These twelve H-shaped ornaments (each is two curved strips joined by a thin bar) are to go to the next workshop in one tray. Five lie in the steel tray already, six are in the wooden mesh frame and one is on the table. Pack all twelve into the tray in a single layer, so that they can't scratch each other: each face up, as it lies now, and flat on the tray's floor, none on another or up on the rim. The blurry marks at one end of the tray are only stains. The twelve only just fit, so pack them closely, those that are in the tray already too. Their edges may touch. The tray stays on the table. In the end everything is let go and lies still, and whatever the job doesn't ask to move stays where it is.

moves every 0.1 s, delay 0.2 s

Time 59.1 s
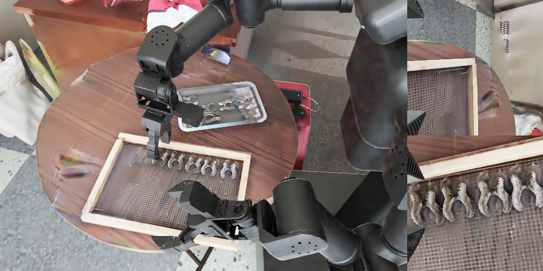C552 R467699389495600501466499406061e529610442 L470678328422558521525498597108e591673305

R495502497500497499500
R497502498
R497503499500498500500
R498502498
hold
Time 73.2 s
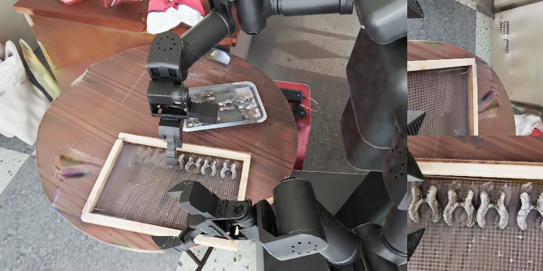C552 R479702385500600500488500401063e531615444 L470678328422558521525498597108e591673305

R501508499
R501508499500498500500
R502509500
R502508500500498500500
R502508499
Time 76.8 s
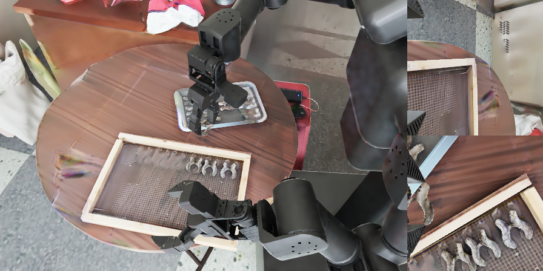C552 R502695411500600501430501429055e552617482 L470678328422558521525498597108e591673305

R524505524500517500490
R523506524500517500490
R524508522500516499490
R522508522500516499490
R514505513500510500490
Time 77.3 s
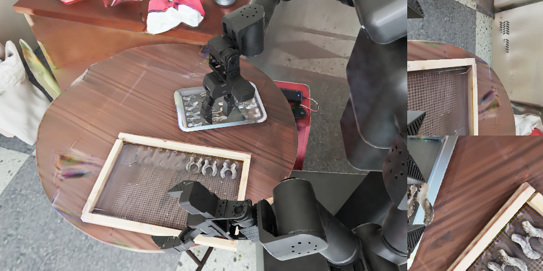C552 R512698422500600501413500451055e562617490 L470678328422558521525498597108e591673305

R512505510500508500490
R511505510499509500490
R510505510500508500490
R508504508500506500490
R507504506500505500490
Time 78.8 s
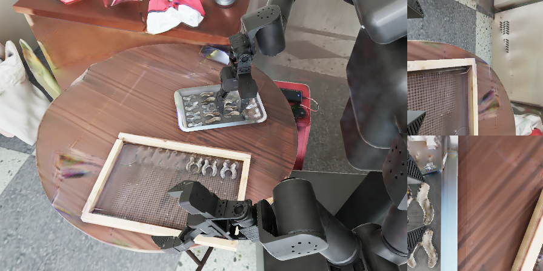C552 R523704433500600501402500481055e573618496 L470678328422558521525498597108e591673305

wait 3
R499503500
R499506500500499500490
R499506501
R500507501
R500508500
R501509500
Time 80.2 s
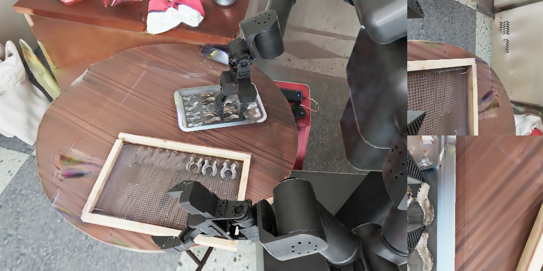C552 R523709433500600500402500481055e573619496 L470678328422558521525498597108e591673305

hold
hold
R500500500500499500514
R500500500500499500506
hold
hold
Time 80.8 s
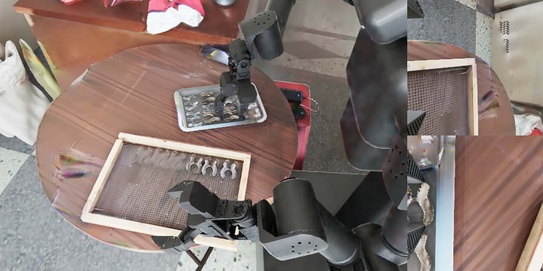C552 R523709433500600500402500480059e573619496 L470678328422558521525498597108e591673305

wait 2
R500488501
R500476501
R494477492500495501500
R490484485499490501500
R487488477499485501500
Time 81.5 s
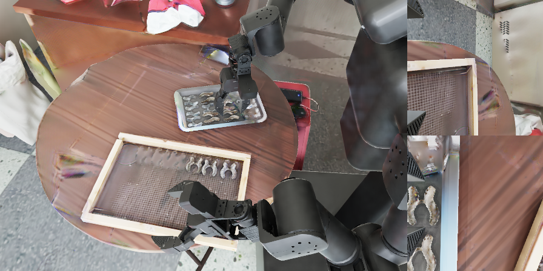C552 R523704434501600501402501479061e573618496 L470678328422558521525498597108e591673305

R484489476500484500500
R482490472500483500500
R481491472500482501500
R482492472500482501500
R482494473500482501500
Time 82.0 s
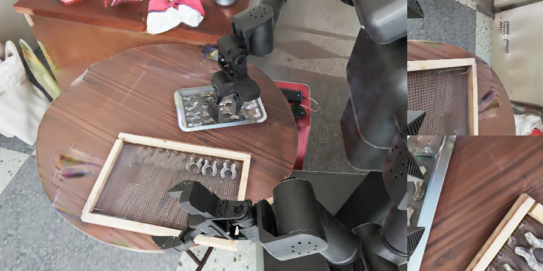C552 R517698422501600500412501453061e564617492 L470678328422558521525498597108e591673305

R481495472500482501500
R481496472500483500500
R482497471500483500500
R483499471500483500500
R483501471500482500500
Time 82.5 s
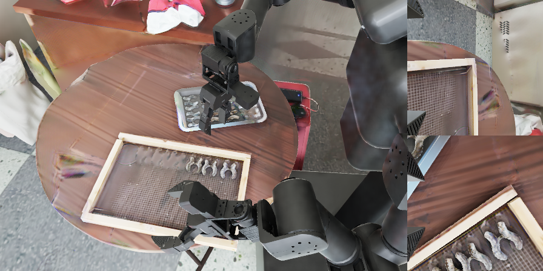C552 R508696408500600501432500427061e553617483 L470678328422558521525498597108e591673305

R482501472500482500500
R483502472500483500500
R484503473500484500500
R490503482499490500500
R491503485499492500500
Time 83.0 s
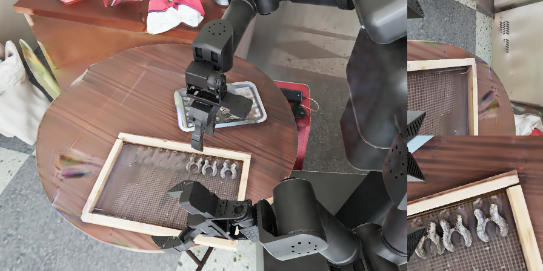C552 R499697394500600501459501409061e542617470 L470678328422558521525498597108e591673305

R491504486500491500500
R493502485500492500500
R494502489500494500500
R495503490500494500500
R495503491500495500500e493494488
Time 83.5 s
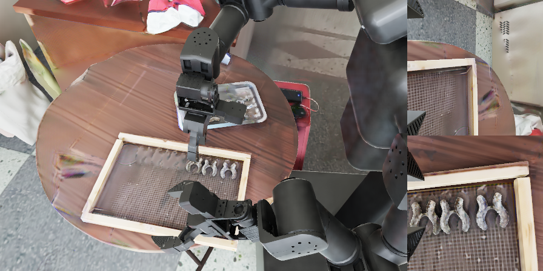C552 R495699387500600500473500404061e537617461 L470678328422558521525498597108e591673305

R496501494500497500500e495494492
R497501495500497500500
R498502494500496500500
R498502494500497500500
R498502495499498500500
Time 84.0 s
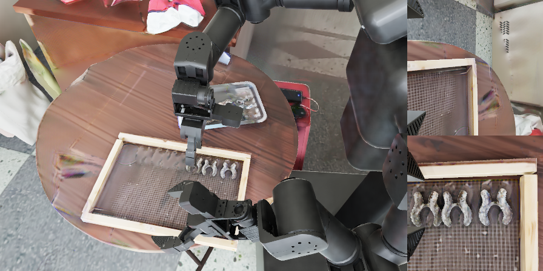C552 R493700383500600501481501402061e534615457 L470678328422558521525498597108e591673305

R498502496499497500500
R499501498
hold
hold
hold
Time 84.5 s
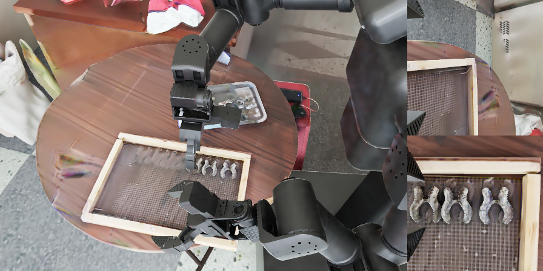C552 R492701382500600500485500401061e533615454 L470678328422558521525498597108e591673305

hold
R500503499500500500507
R501506499500501500507
R502508499500501500506
R503509499
R503509499
R502509500
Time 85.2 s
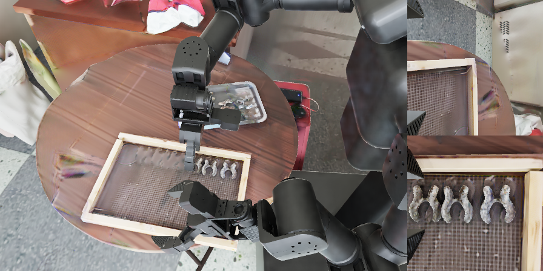C552 R492703382499600500484500401067e534616454 L470678328422558521525498597108e591673305

R502509500
R503508500
R503508499
R501508498
R501508498
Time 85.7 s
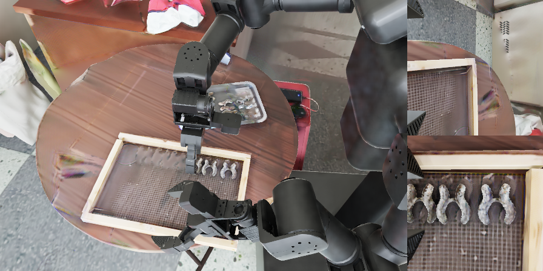C552 R493706382499600500484500401067e534617453 L470678328422558521525498597108e591673305

R501508498
R502506499
R502503500
hold
hold
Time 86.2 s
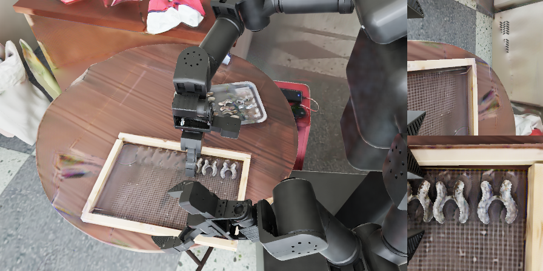C552 R493709381499600500484500401067e534619452 L470678328422558521525498597108e591673305

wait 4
R500500500500501500478
R500500500500501500478
R500500500500500499483
R500500500500500499492
R500500500500500500492
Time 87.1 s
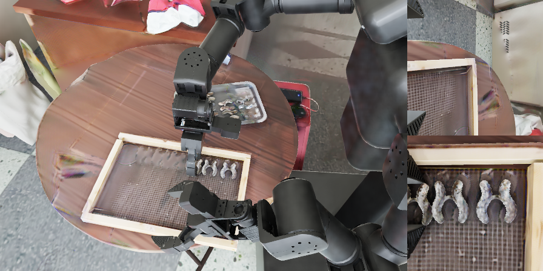C552 R493710381499600500483500401055e534619452 L470678328422558521525498597108e591673305

R500500500500500500492
R500483500
R500467500
R499469505500504501490
R502481513500508501490
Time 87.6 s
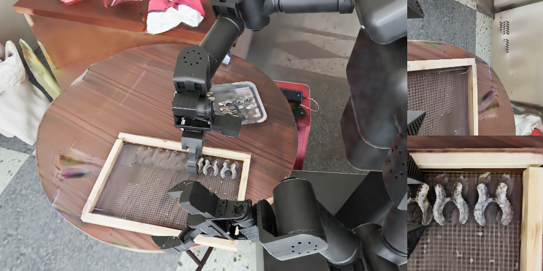C552 R494706381501600501484501401055e534618454 L470678328422558521525498597108e591673305

R508489523499511500490
R510490527499512500490
R511492530500513500490
R512492528500513500490
R512493529499513500490
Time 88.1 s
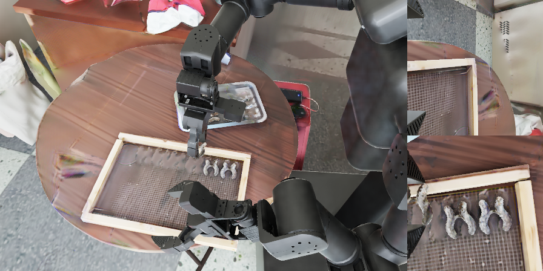C552 R496698391500600501466501406054e539615466 L470678328422558521525498597108e591673305

R512495530499513500490
R512496531500514500490
R512496529500513500490
R512497529499513500490
R511498530499514500490
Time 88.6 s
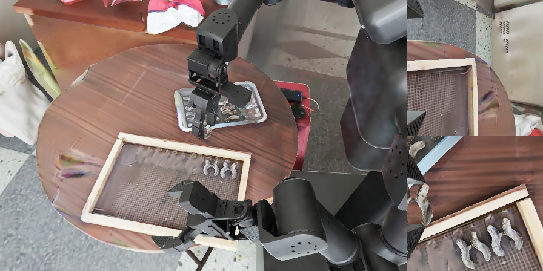C552 R502695407500600501444501417054e549614480 L470678328422558521525498597108e591673305

R512500531500514500490
R512500530500513500490
R512501530499513500490
R511502530499513500490
R511503531500514499490
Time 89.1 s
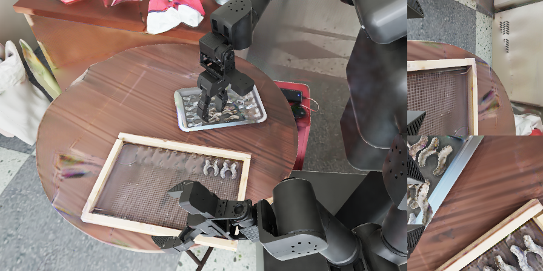C552 R507695423500600501425500433054e561612491 L470678328422558521525498597108e591673305

R511504530500514499490
R511505530500513500490
R512506530500513500490
R512506530500514500490
R510507528500513500490
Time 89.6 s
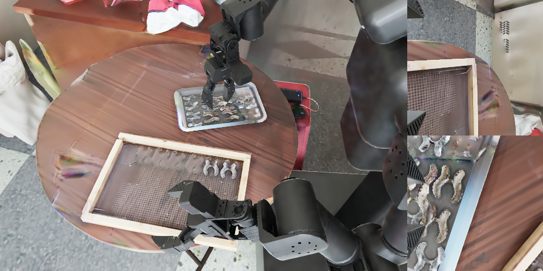C552 R513698440500600501410500456054e573609498 L470678328422558521525498597108e591673305

R507504517500508500490
R506504514500506500490
R505504513499507500490
R505504514500507500490
R503504511500505500490
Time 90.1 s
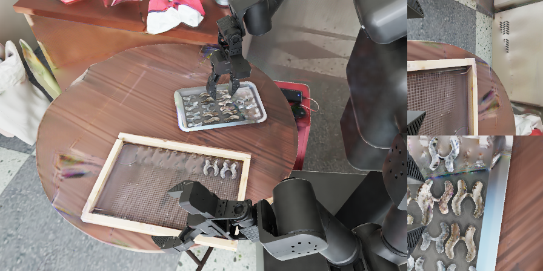C552 R517701449500600501405500470054e581607502 L470678328422558521525498597108e591673305

R503504508499504500490
R503503508500504500490
R502502507
R501502505500502500490
R502503505500503500490
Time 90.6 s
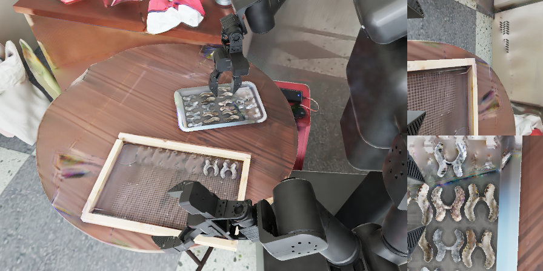C552 R518702455500600501402500479054e584606503 L470678328422558521525498597108e591673305

R502503505
R502503504499502500490
R501503503
R501502503
hold
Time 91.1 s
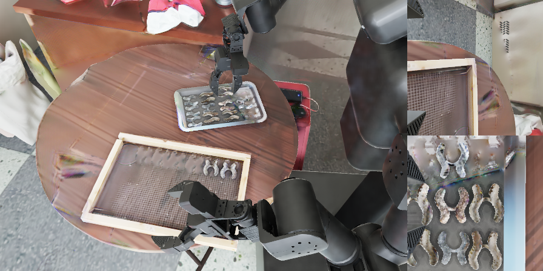C552 R519704456500600500402500482054e585605503 L470678328422558521525498597108e591673305

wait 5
R499503501
R499506501500499500490
R499506501501498500490
R499506500
R500507499
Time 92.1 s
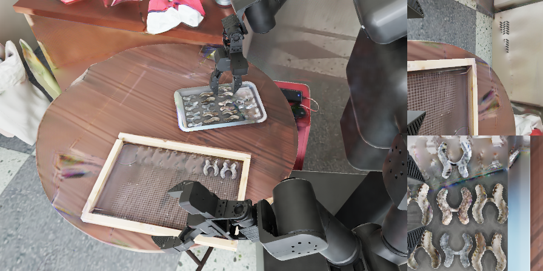C552 R519705458500600500402500482054e585606503 L470678328422558521525498597108e591673305

R500508499
R500508499
R500507500
R500504500
hold
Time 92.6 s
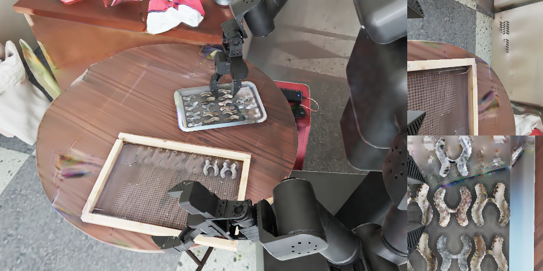C552 R519709458500600501402500481054e584607503 L470678328422558521525498597108e591673305

hold
hold
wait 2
R499500500500500500514
R500500500500500500506
hold
